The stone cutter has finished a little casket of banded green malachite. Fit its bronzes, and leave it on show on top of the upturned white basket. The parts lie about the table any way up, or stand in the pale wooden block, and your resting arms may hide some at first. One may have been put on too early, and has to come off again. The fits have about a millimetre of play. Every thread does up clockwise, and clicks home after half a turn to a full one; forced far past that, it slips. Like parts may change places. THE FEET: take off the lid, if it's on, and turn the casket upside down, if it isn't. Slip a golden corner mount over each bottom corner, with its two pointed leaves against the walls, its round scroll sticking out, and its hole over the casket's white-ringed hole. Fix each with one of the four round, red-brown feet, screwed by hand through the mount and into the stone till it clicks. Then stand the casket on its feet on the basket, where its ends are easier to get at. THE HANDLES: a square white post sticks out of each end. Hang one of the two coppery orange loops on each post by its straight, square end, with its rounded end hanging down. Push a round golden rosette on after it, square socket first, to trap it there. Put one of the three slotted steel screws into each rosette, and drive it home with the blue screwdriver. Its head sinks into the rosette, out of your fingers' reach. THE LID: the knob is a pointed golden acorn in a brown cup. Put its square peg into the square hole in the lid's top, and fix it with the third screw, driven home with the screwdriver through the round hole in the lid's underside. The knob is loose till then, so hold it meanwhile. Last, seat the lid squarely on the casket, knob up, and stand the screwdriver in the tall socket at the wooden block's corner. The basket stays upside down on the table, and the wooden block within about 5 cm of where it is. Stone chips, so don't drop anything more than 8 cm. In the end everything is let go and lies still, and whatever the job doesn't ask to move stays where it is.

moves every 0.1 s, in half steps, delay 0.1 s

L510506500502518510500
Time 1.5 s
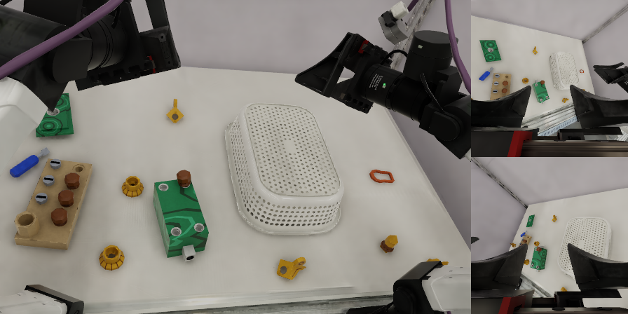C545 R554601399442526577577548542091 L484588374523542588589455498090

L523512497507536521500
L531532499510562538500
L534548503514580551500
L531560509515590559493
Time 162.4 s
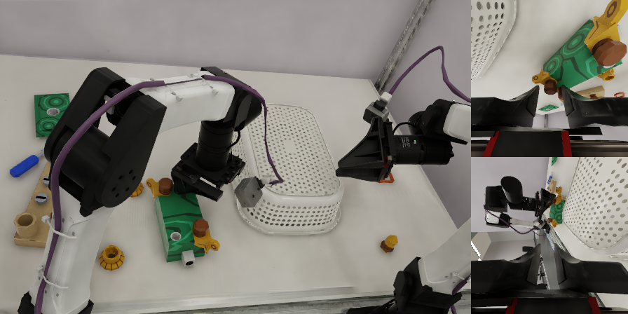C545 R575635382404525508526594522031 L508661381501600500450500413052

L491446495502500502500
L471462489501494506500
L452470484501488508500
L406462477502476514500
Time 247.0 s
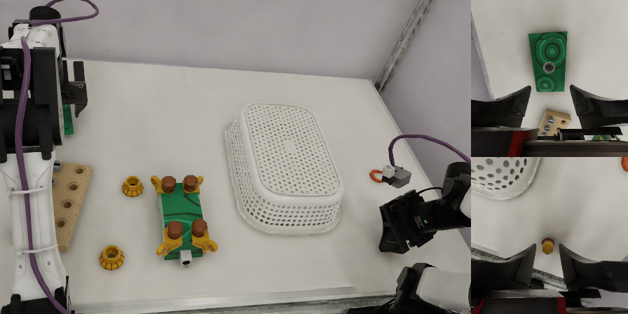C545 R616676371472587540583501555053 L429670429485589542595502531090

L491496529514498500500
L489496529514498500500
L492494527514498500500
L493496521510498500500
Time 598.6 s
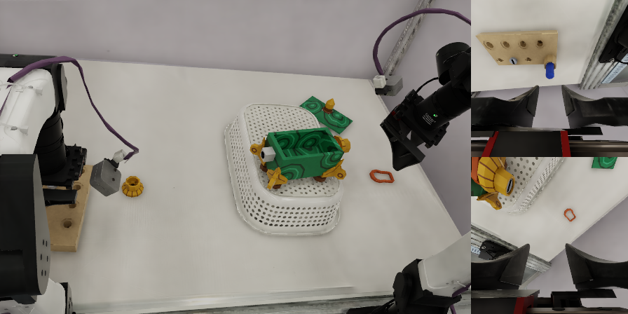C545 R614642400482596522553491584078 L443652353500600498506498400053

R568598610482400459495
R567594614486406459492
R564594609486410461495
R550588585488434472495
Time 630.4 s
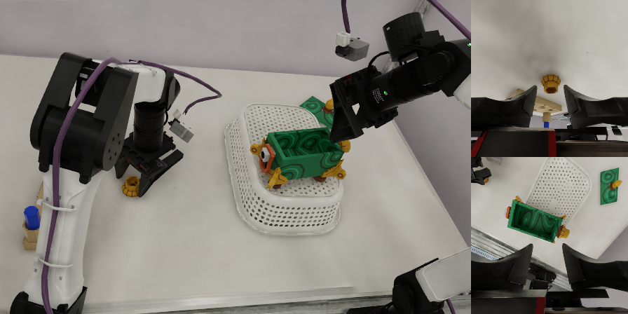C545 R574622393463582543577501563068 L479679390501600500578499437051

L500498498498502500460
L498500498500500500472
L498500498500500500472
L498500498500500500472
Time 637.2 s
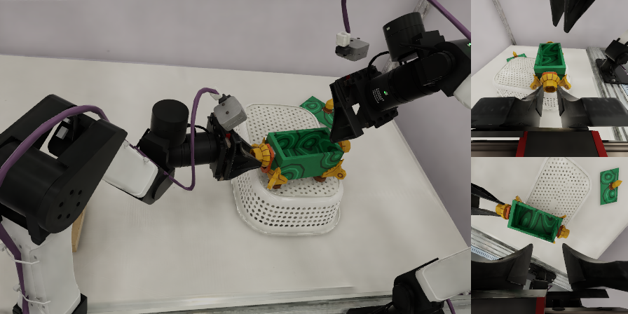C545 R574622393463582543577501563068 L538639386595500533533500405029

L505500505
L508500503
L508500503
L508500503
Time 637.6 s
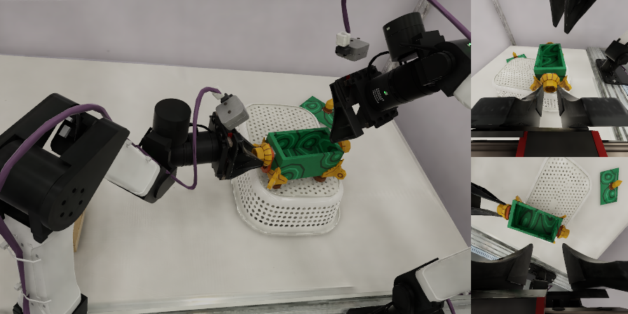C545 R574622393463582543577501563068 L540639386595500532532500405029

L504500503
hold
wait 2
L502502500500500500533
L502502500500500500533
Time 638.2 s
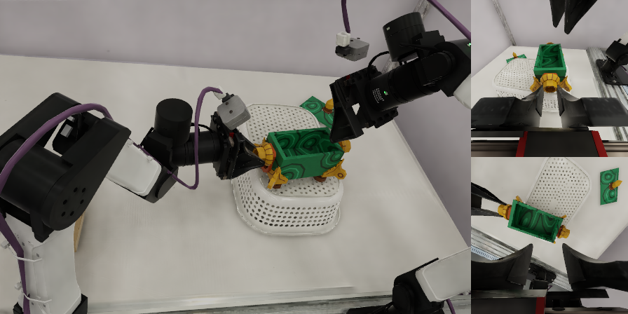C545 R574622393463582543577501563068 L540639386595500532532500405029

L502500500500500500531
hold
hold
L498504500
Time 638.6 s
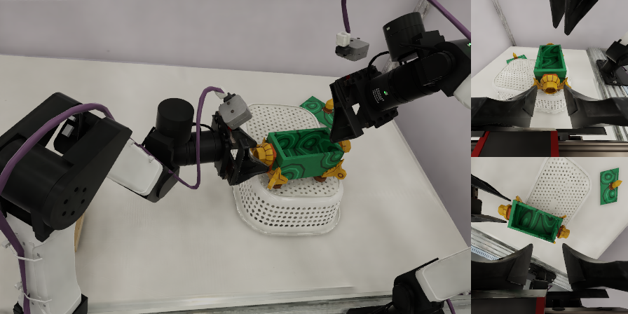C545 R574622393463582543577501563068 L540638387595500532532500405061

L498504500
L491504493
L484502487500504500500
L467504481
L449504474
L443506475496500501500
L448498482496498501500
L454506487484488501500
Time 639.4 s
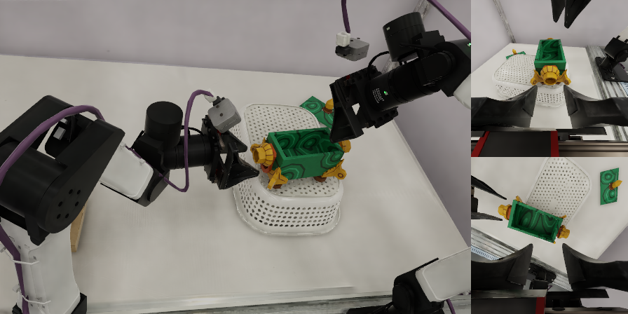C545 R574622393463582543577501563068 L535640385594501533533499406061

L449530488465480505500
L419560485436462508500
L391574487415444511500
L367576481405432511500
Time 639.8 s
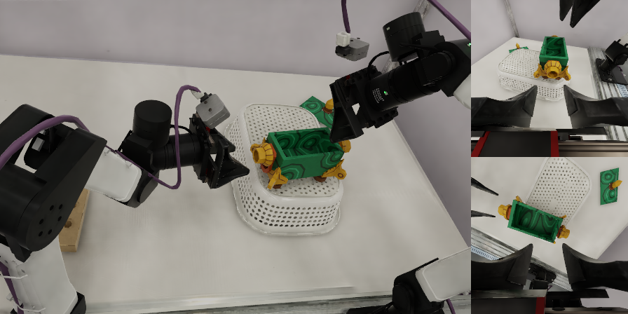C545 R574622393463582543577501563068 L529641384591506541541489410061

L358576474401426511500
L357580468399426511500
L356586461397426510500
L358584462397426508500
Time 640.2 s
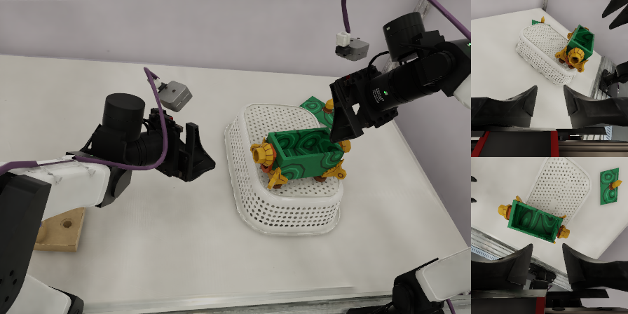C545 R574622393463582543577501563068 L507646384569531565572459443061

L362564464402426507500
L366548465408426506496
L369542459410428506500
L369544455408428506495
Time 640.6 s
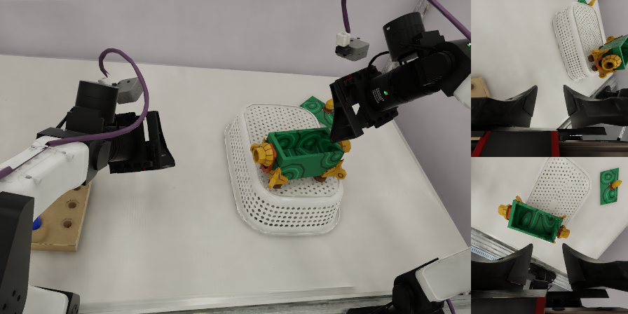C545 R574622393463582543577501563068 L487650385543559568585449491058

L372550452406426506500
L373552448404426503500
L375546442404426503500
L378540440406424504500
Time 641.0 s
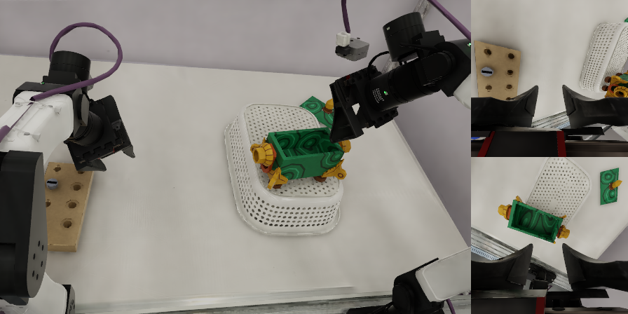C545 R574622393463582543577501563068 L469653385522581555582455534056

L380534439406424504500
L383530445411426502500
L384526452415428503500
L406534465435444502500
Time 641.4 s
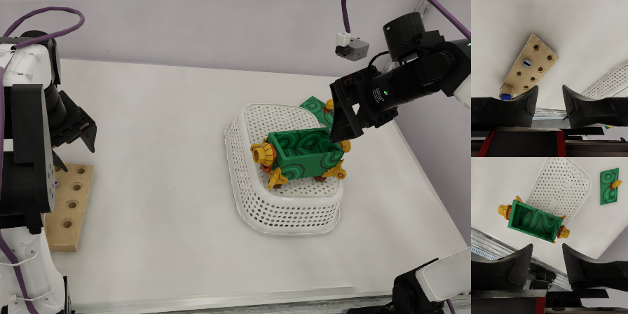C545 R574622393463582543577501563068 L447658387504597522560480578056

L430544471451458500500
L469544463466476497500
L492536462477488494500
L500518464483494495500
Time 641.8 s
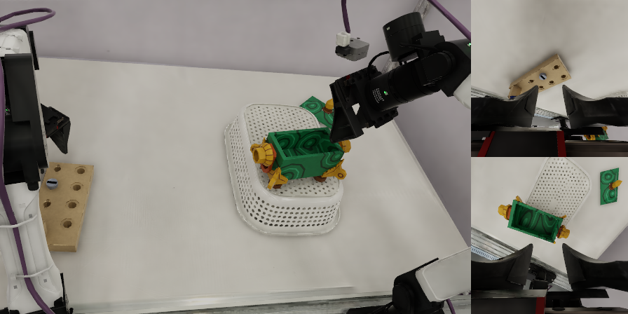C545 R574622393463582543577501563068 L439664388500600508548493588056

L502510464486496496500
L502510464486496496500
L502510464486496496500
L502510464486496496500
L502510464486496496500
L503508466486496496500
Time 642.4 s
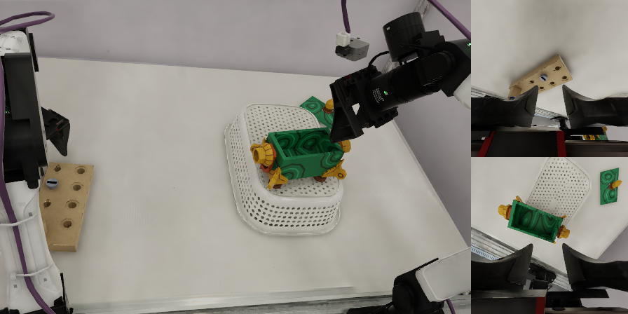C545 R574622393463582543577501563068 L438666386501600506547494588056

L502504474490496496500
L503500482492498499500
L504498488
L503498494
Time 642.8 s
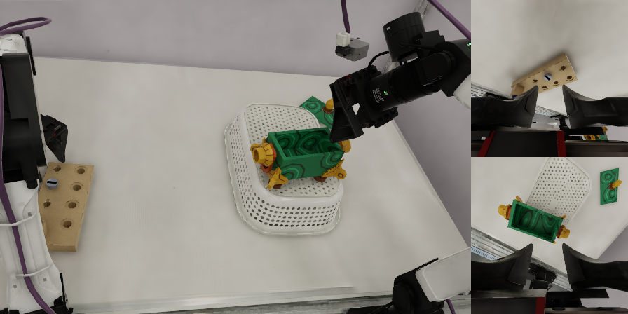C545 R574622393463582543577501563068 L438667383502600502546497589056

hold
hold
hold
hold
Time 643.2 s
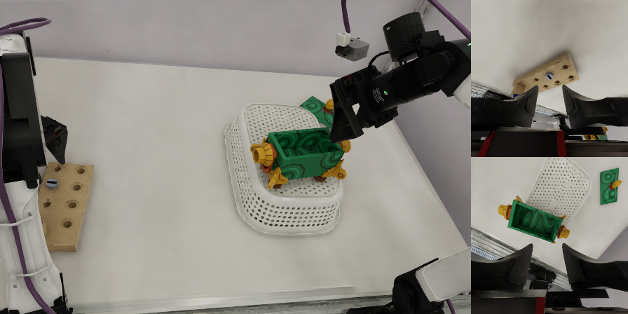C545 R574622393463582543577501563068 L439667383502600501545498589056

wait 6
L498498500502514500500
L496500497502530500500
L498504498500554502500
L498506500500574502500
L501510504499586504500
L504514511499590504500
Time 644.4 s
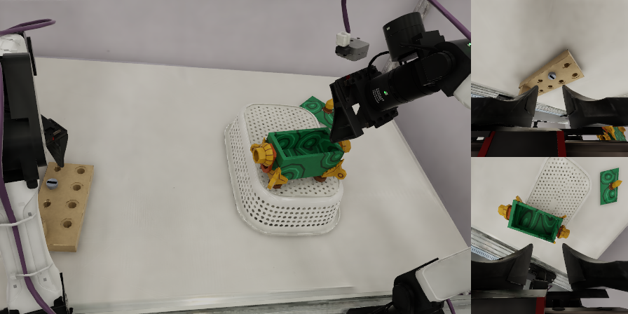C545 R574622393463582543577501563068 L438667382501600501562498579056

L505520517501574504500
L503524523503558505500
L499532520504534503500
L499540520504518501500
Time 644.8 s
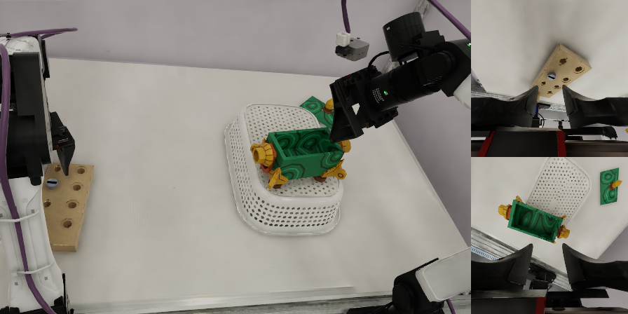C545 R574622393463582543577501563068 L440669381501600499583500556056

L500538512502510500500
L504536503498508500500
L504526501500508500500
L503518505500508500500
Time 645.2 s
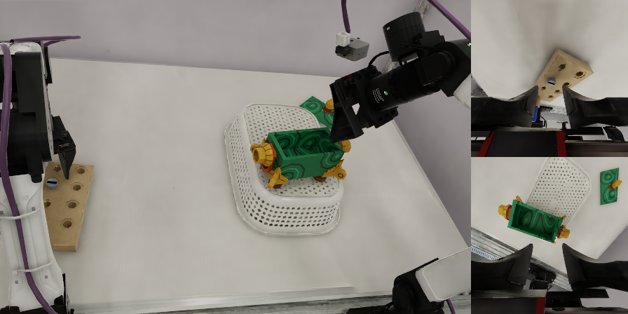C545 R574622393463582543577501563068 L440673382500600499584500554056

L503516507502508500500
L503512507502508500500
L501512506502508500500
L503512507500508500500
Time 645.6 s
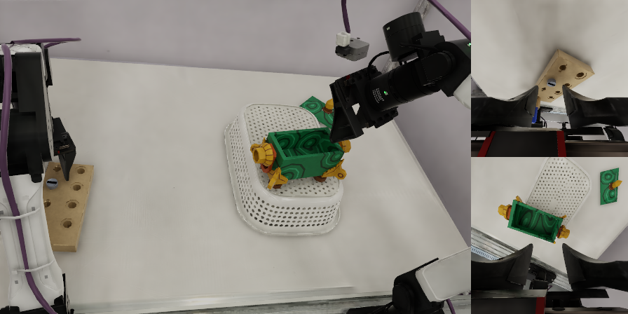C545 R574622393463582543577501563068 L440673382500600499585500553056

L503510505500508500500
L503508505
L502506502
hold
